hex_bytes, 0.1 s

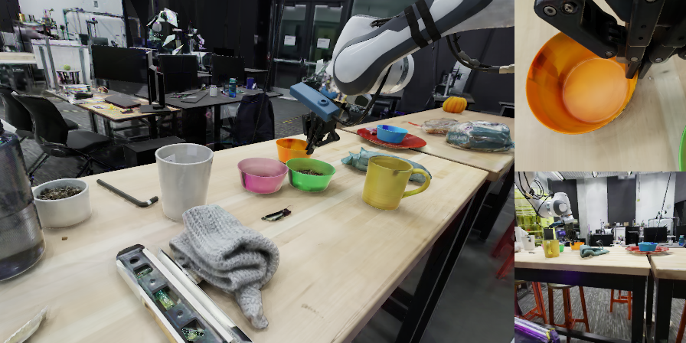R 169 240 743, -18 95 24, 56 30 -77, 5. Camera 295, 3 39 92, 100 -8 0

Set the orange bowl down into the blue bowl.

8017EA7CC800800800FFF
